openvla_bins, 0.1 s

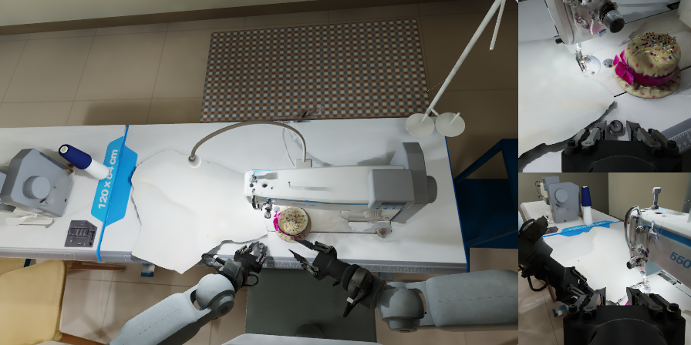R 99 207 908, -69 -27 67, 54 -81 23, 32. L 9 239 1063, 41 -28 87, 88 39 -29, 31. Camera 1074, -14 -36 -92

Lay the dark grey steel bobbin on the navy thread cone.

128 128 128 128 128 128 90 129 126 127 129 128 127 88
